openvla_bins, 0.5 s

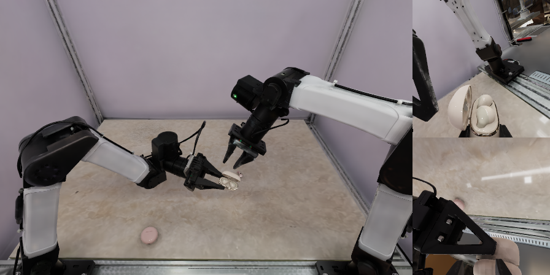R 70 66 565, -48 77 42, 85 52 2, 27. L 43 124 569, 91 28 -31, -39 84 -37, 23. Camera 642, -1 -77 -64

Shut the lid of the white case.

128 128 128 128 128 128 77 128 129 127 128 128 128 47
